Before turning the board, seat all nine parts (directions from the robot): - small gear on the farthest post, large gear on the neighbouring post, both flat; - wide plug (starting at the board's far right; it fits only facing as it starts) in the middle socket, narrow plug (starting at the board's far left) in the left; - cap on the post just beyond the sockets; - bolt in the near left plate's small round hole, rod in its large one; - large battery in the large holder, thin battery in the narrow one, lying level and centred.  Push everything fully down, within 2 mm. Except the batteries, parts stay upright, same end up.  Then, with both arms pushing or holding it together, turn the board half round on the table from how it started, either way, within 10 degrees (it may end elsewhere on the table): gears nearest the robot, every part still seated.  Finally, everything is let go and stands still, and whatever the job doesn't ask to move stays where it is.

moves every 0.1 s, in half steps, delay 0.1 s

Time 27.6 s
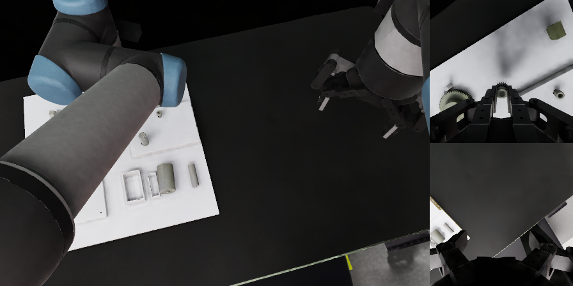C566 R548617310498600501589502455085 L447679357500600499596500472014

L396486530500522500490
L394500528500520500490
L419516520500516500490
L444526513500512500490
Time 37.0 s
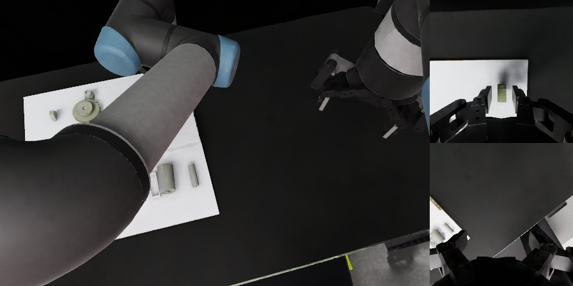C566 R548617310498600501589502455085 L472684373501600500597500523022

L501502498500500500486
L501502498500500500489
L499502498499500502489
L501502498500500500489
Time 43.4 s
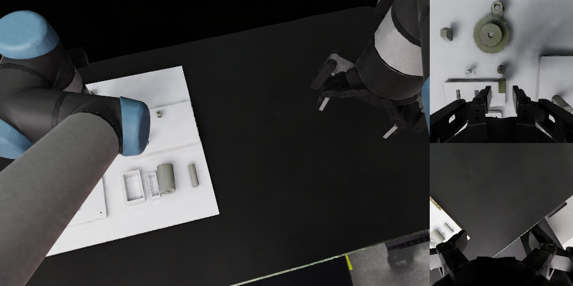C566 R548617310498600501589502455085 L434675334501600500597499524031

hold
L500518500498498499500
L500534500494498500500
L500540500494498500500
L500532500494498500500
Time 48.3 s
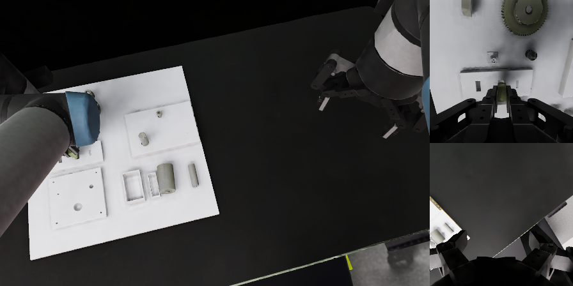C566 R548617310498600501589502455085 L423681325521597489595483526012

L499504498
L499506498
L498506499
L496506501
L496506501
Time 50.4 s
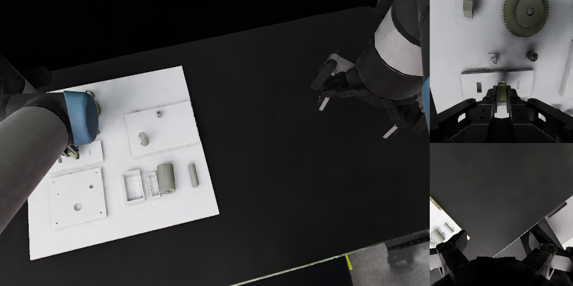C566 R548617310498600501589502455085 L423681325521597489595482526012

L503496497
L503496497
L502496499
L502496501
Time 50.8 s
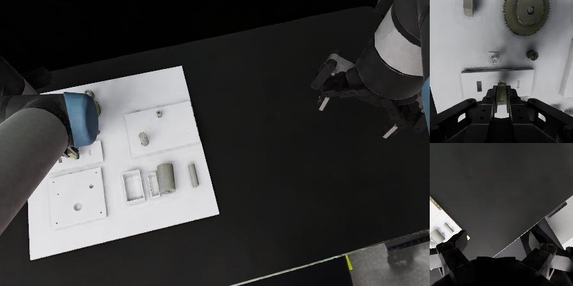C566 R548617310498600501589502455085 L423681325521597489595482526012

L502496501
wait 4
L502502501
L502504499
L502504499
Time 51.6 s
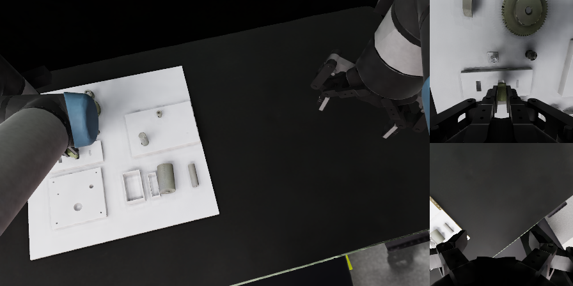C566 R548617310498600501589502455085 L423681325521597489595482526012

L501506498
L500506500
L498506501
L498506501
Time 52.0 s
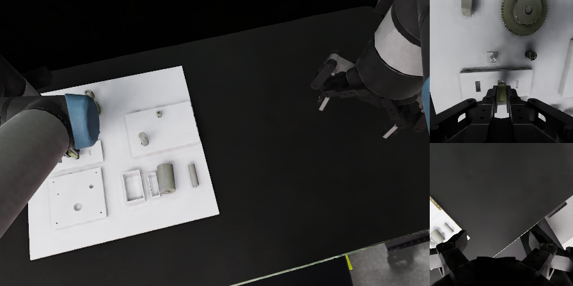C566 R548617310498600501589502455085 L423681325521597490595482526012

L497506503
L497506503
L497506503
L498504501
L496504501
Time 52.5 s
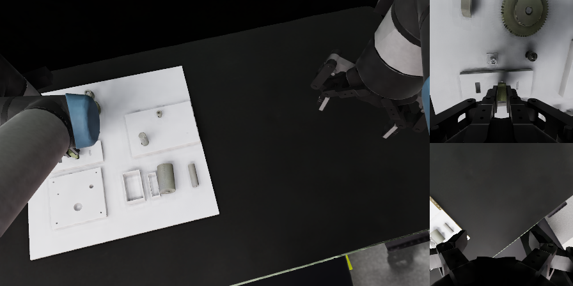C566 R548617310498600501589502455085 L423682325521597490595482526012

L498502501
hold
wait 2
L500502500502500509490
L502502501503502518490
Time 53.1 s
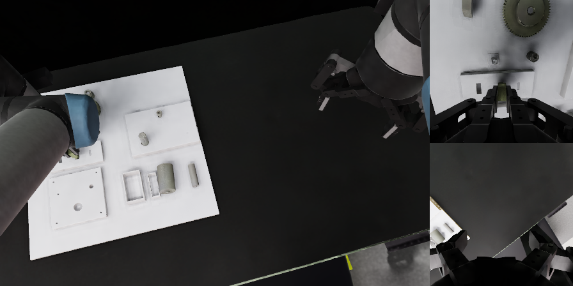C566 R548617310498600501589502455085 L423682325521597489595483526012

L502502501503502518490
L502500501504500514490
L502500499505500512490
L502500499506500514490
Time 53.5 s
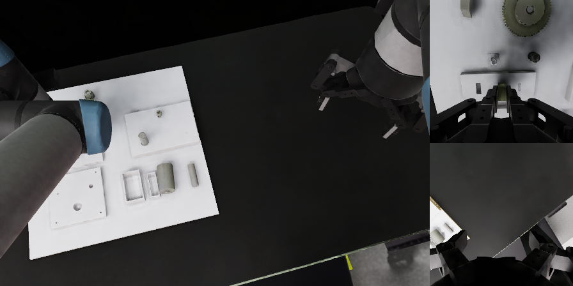C566 R548617310498600501589502455085 L423683325512599491596491525012

L502500499505502512490
L502500499505500510490
L503500497508500509490
L503500497510500509490
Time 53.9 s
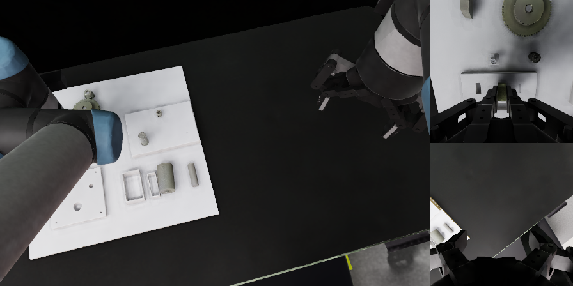C566 R548617310498600501589502455085 L424684325505600494597497525012

L503498497508500507490
L503498497507500506490
L503500497505500504490
L503502497506500502490
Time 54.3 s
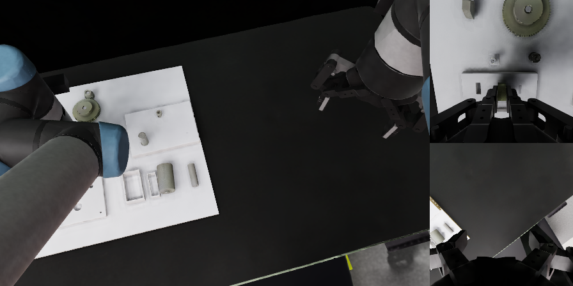C566 R548617310498600501589502455085 L424684325500600498597500525012

L503502497
L503500497
L503500497
L503500497
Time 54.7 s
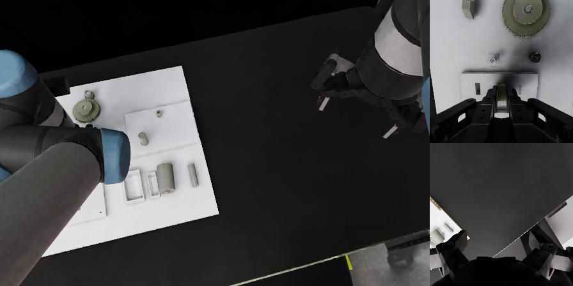C566 R548617310498600501589502455085 L424685325500600500597500525012

L503500497
L501500496
L501500496
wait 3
L501500498500500500514
L501500498500500500510
L501500498500500500510
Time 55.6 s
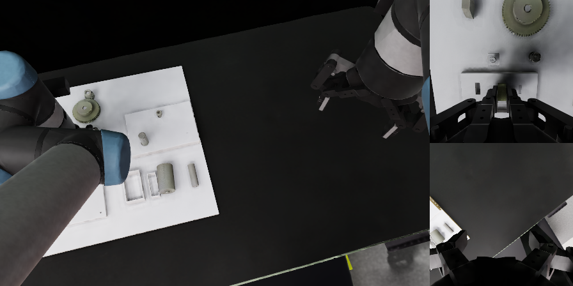C566 R548617310498600501589502455085 L424685325500600501597500525016

hold
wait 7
L502494501
L502488501
L500482500
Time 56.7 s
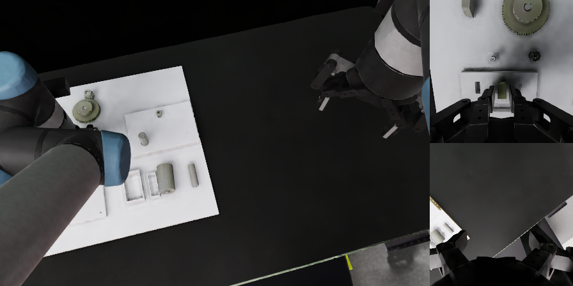C566 R548617310498600501589502455085 L424684324500600501597500525021

L499478502
L492466512502502501507
L487456523502504501507
L462468560500508500506
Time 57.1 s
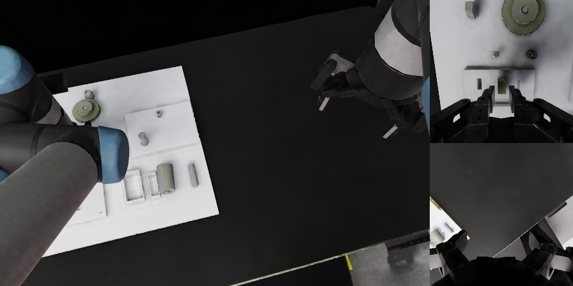C566 R548617310498600501589502455085 L424680325500600501597500524025

L442486587500512500500
L426502606500514500500
L427504602500516500500
L441504583498512499500
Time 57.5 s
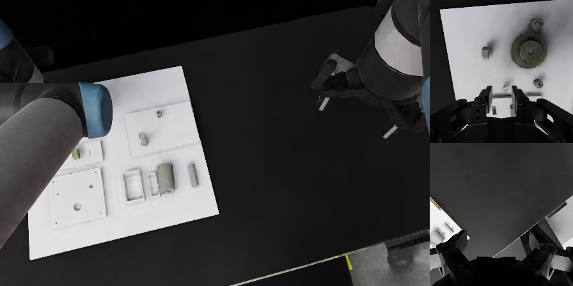C566 R548617310498600501589502455085 L415677339500600501599500517028

L454506564498510499500
L477504531
L485504515
L494504500
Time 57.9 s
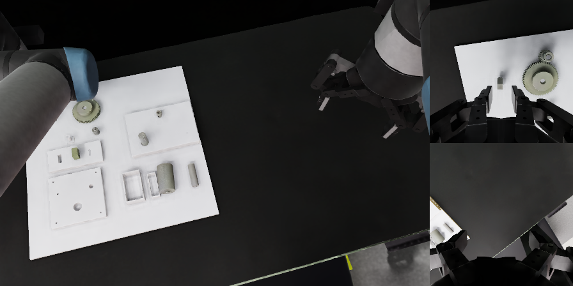C566 R548617310498600501589502455085 L408677349500600500599500511028

L496504501
L496504501
L496504501
L496502501
L498502499
hold
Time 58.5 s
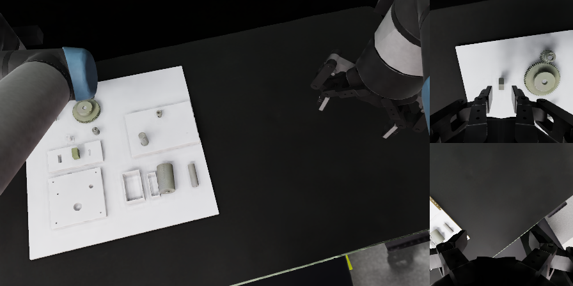C566 R548617310498600501589502455085 L408678349500600500599500511028

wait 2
L500516500
L499532502
L500538500
L500530500
L501520498
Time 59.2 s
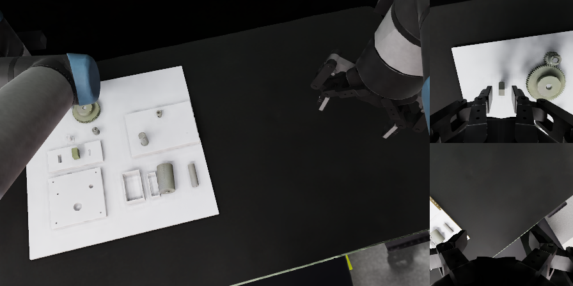C566 R548617310498600501589502455085 L407682350500600500599500511028

L501516498
L499508496
L499504496
L501500498500500500472
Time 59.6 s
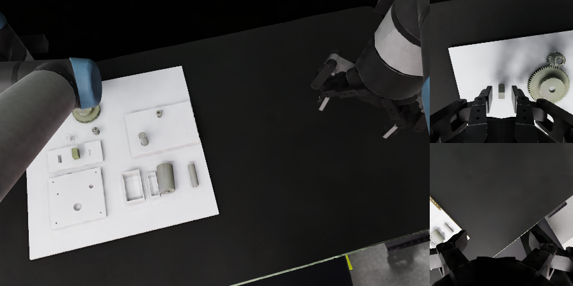C566 R548617310498600501589502455085 L407684350500600500599500511028

L501500498500500500472
L501500498500500500473
L501500498500500500489
L501500498500500500491
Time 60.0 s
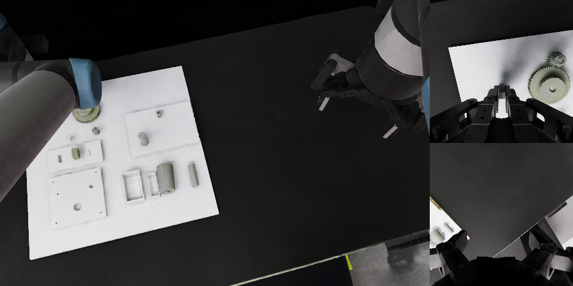C566 R548617310498600501589502455085 L407684350500600500599500511009

L501500498500500500491
L501500498500500500491
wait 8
L500492500
L500484500
L503468490499498498491
L505458483499498496491
L515464448494492486491
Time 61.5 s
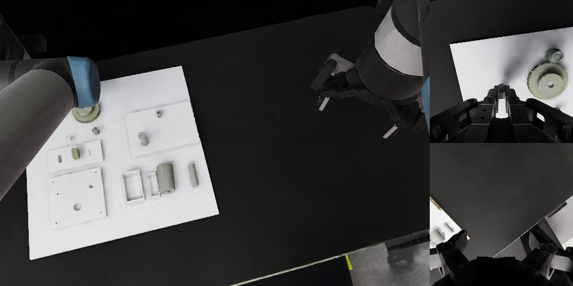C566 R548617310498600501589502455085 L408682348501600499599499512009

L522480415490488478491
L527494393487484473491
L524496395489484474491
L518504422492488479491
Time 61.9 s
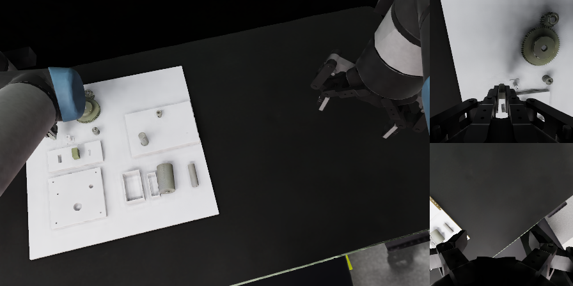C566 R548617310498600501589502455085 L412679333514599493597487519009

L512510443492490483491
L505512476496494491491
L501510490
L499504504
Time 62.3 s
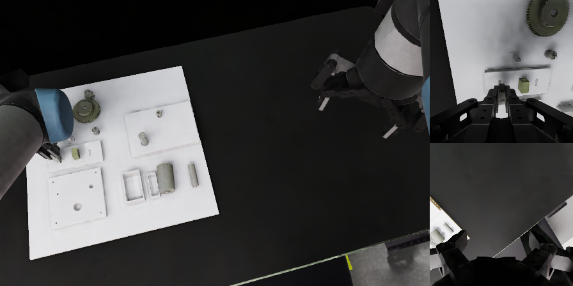C566 R548617310498600501589502455085 L414681323524597490594479526009

hold
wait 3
L499504504
L499504504
L499504502
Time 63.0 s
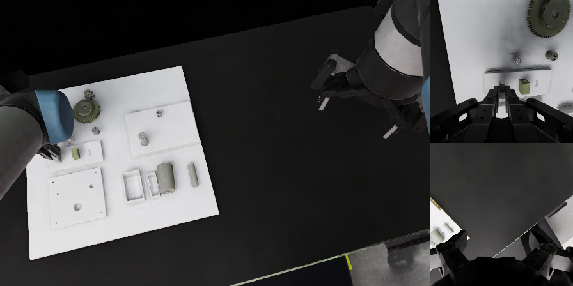C566 R548617310498600501589502455085 L414682324524597490594479526009

L499504502
L497504503
L495504503
L495502503
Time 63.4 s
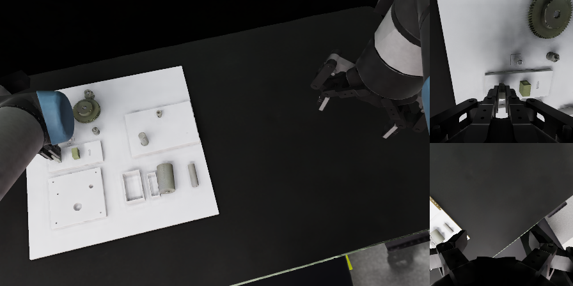C566 R548617310498600501589502455085 L414682324524597490594479526009

L497500503
L497500503
L497500503
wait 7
L499502502501502511491
L501502502503502520491
L501502502501502519491
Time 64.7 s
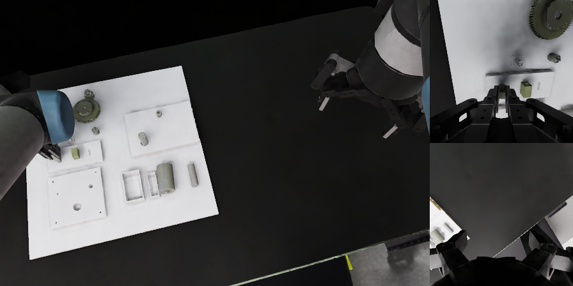C566 R548617310498600501589502455085 L414683324522597490595481525009

L502500501504500516491
L502500501504500516491
L504500499505500518491
L504500499504500516491
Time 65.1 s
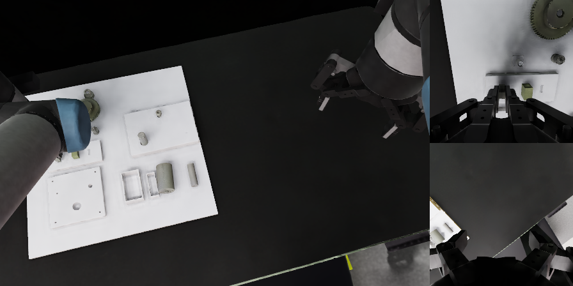C566 R548617310498600501589502455085 L414684324511599492596491525009

L504500499507500512491
L505500497507502510491
L505498497510502509491
L505498497506500508491
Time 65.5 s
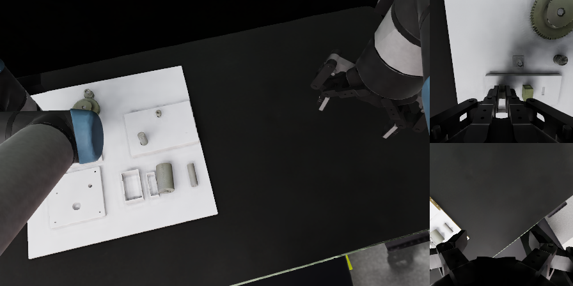C566 R548617310498600501589502455085 L414684324503600495597498525009

L505498497507500506491
L503500497505500504491
L503502497508502502491
L503500497
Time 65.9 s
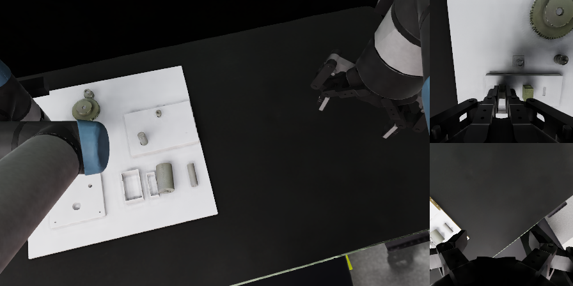C566 R548617310498600501589502455085 L414684324500600499597500525009

L503500497
L503500497
L503500497
L503500497
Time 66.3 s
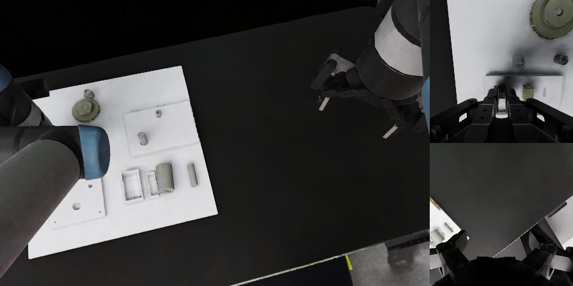C566 R548617310498600501589502455085 L414685324500600501597500524009

L503500497
L503500497
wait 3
L502500499501500498514
L502500499501500498510
L502500499500500500510
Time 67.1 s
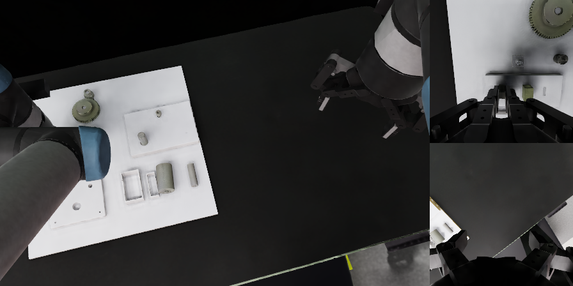C566 R548617310498600501589502455085 L415685323500600501597500524014

hold
hold
hold
hold
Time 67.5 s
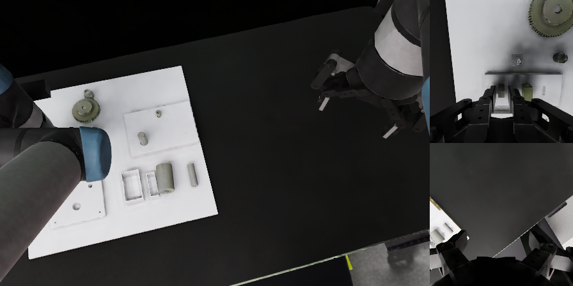C566 R548617310498600501589502455085 L415685323500600501597500524019

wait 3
L499486502
L499474502
L504462507500500500513
L511458513500500500513
L536470540500500500512
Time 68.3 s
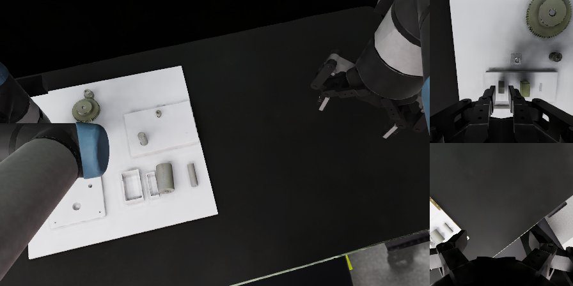C566 R548617310498600501589502455085 L415681324500600500597500524026

L558482558
L573496573
L573500573
L558508560498502499500
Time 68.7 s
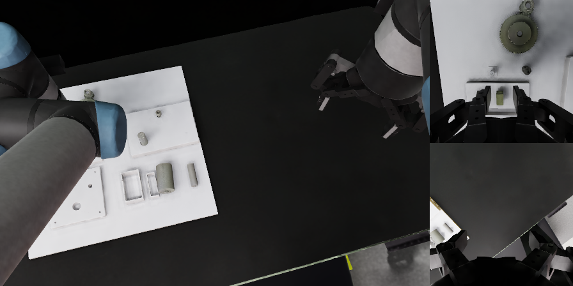C566 R548617310498600501589502455085 L425677333500600501597500524032

L545512546
L523510521
L512506510
L503504503
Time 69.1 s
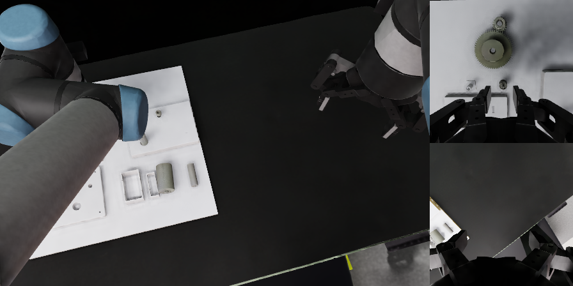C566 R548617310498600501589502455085 L432678340500600500597500524032

L501502502
L501502502
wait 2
L502518501
L502536501
L502544501
L501538498
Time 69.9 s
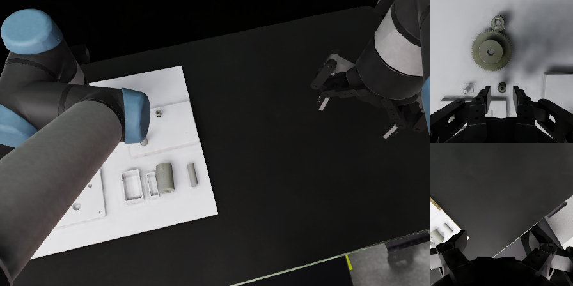C566 R548617310498600501589502455085 L432682341500600500597500523032

L501526496
L501518496
L501508496
L501504496
